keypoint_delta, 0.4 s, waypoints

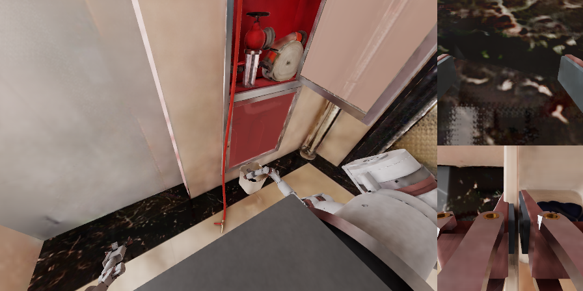R 231 998 725, -26 86 45, 87 0 49, 4. L -635 1089 276, -36 67 64, 88 2 47, 78. Base. Head -29 41. Camera 1220, 0 66 75, 100 0 0

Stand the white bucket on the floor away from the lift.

R436434393498498498489498496 L500500500 B500500500 E500500
